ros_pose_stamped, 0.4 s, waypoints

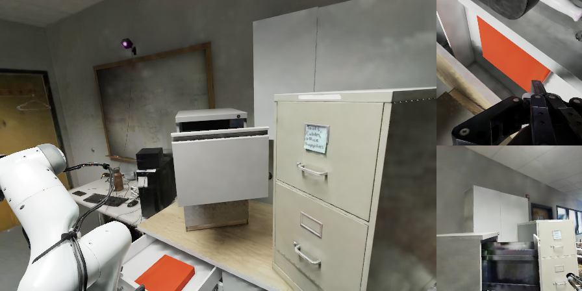R 255 334 13, 67 -44 -60, -7 76 -64, 0. Camera -197 -536 781, 82 52 -23, 53 -85 -5
pose: {position: {x: 0.2549, y: 0.3336, z: 0.0127}, orientation: {x: -0.154, y: 0.880, z: -0.308, w: 0.327}}
gripper: {position: 0.0000}

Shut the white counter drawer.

pose: {position: {x: 0.1677, y: 0.3513, z: 0.0182}, orientation: {x: -0.209, y: 0.807, z: -0.327, w: 0.444}}
